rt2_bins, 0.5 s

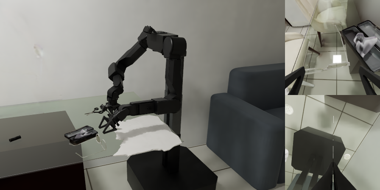R 454 -58 12, 0 0 -100, 33 -95 0, 1. L 613 273 90, 83 9 -55, 1 -99 -15, 99. Base. Camera 914 1637 805, -35 -87 -34, -93 38 0

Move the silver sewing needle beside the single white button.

0 126 121 142 128 129 127 255 128 128 128 128 128 128 2 128 128 128
